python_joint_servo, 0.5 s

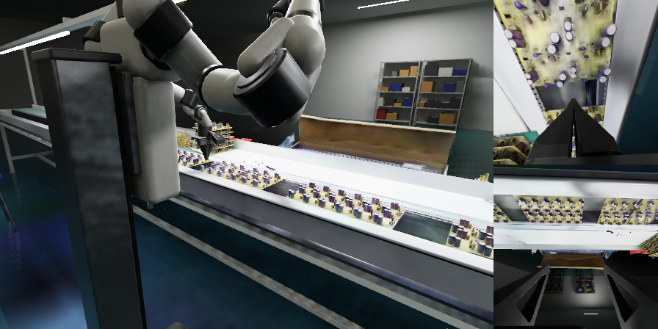R joints 47 77 108 -142 22 -68 -91, 274 -245 313, 54 1 -84, -2 100 0, 89. L joints -48 63 -70 -112 -14 33 -59, 388 227 38, 0 0 -100, -99 14 0, 0. Camera -376 -634 334, 74 62 -28, 64 -77 0
right.servo_j([0.813, 1.350, 1.881, -2.486, 0.379, -1.182, -1.596])
right.gripper.move(0.089)
left.servo_j([-0.830, 1.092, -1.217, -1.953, -0.243, 0.568, -1.025])
left.gripper.move(0.000)

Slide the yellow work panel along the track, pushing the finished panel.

left.servo_j([-0.754, 1.006, -1.225, -1.894, -0.280, 0.598, -0.972])
